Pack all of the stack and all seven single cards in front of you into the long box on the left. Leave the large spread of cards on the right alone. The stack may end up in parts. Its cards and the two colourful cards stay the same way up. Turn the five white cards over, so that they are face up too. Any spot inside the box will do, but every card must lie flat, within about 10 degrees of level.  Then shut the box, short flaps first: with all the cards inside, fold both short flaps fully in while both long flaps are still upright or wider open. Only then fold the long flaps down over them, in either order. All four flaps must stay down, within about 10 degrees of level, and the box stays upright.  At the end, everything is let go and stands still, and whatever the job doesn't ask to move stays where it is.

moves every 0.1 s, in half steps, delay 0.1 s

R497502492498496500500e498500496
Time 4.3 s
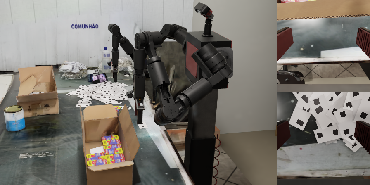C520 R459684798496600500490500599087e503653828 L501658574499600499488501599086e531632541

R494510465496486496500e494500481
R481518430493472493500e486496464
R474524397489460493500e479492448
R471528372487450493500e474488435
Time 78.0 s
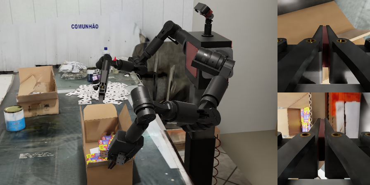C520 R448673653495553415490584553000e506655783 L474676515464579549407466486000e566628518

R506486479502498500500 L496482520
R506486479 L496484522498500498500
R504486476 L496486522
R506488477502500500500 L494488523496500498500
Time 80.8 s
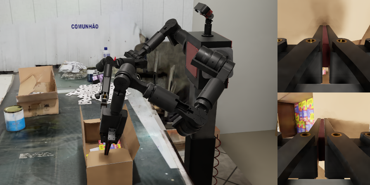C520 R454679625495564423488576564000e505638760 L467680544479594528403483486000e556632524

R500514498 L500516502
R500510500 L500510500
R500506500 L500504500
R502504500 L500506500
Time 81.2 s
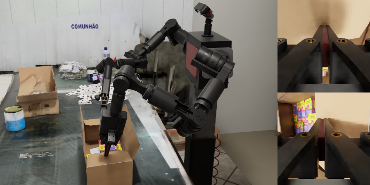C520 R454681625495564423488576564000e505638759 L467682545479594528403483486000e556633524

L500504500
Re491492505
R500488500e487486507 L500492500
R498476500 L500480500
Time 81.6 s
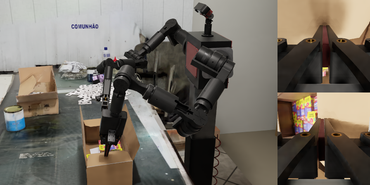C520 R455682624495564423488576564000e505638760 L467682545479594528403483486000e556633524

R498472500 L500472500
R500472500 L500472500
R500484500 L498484500
R500496500 L498494500
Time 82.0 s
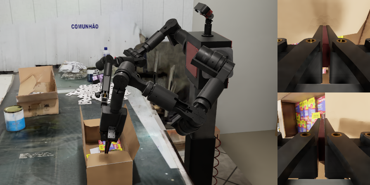C520 R455677624495564423488576564000e503635760 L467678545480594528402483486000e555631524

hold
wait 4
R508494499e500496498
R524478496504498500500e498494496
R547460495508496505500e499488494
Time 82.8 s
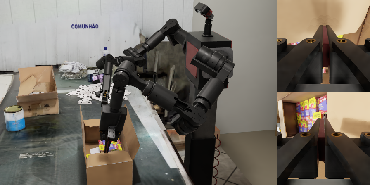C520 R456675625496565424489576565000e503635760 L467678545480594528402483486000e555631524

R567444495509496507500e497488494
R580434500511498511500e497484494
R586432509513502513500e497482494
R585432517513504515500e497480492
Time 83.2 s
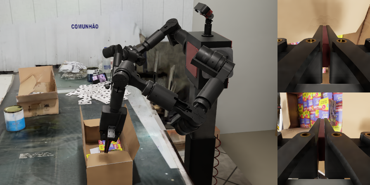C520 R472663625492571430487569571000e502632759 L467678545480594528402483486000e555631524

R580432524508508517500e497482492
R573436530506510519500e497484494
R563444533502510518500e497484494
R549452529499512514500e496486496
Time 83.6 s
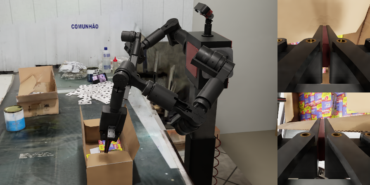C520 R488649631478572434486564575000e502628757 L467678545480594528402483486000e555631524

R538462524497510512500e498488496
R523476514499504508500e500492496
R510490505e500496498
hold
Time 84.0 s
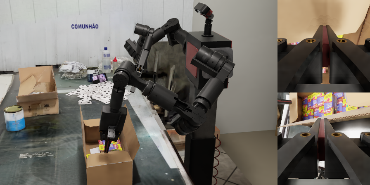C520 R493644635472570435486564576000e501627757 L467678545480594528402483486000e555631524

hold
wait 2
R504504496e498498504
R509520487498498502500e487488511
R514540481497496506500e475476524
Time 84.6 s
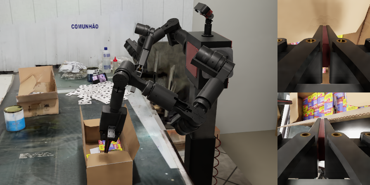C520 R495645633472569434485565575000e500624758 L467678545480594528402483486000e555631524

R514562483499496506500e467464529
R509582493e464454535
R495592508502500500500e464450539
R484588518e468452537
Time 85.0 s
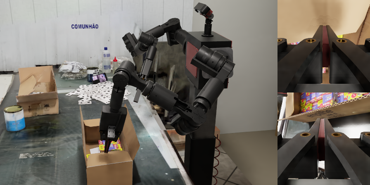C520 R498659630472569433484566574000e495618763 L467678545480594528402483486000e555631524

R475572524504502498500e477460530
R480546520e486474517
R491520509e495490508
R498504502
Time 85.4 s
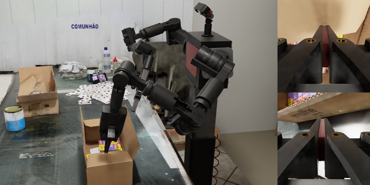C520 R494672634472570435485564575000e490611768 L467678545480594528402483486000e555631524

hold
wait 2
L498498500498502500500e496500502
L488494503496508502500e481498508
L475486508496516504500e460496518
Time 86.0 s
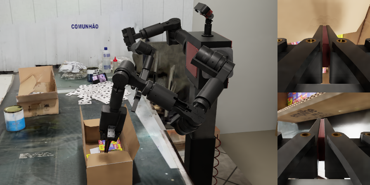C520 R494671634472570435485564575000e490611769 L467677545480594527402483487000e553631525

L463474512494524503500e441490526
L454462515490530503500e426478535
L450448519487534505500e417470542
L450434521487536505500e415460546
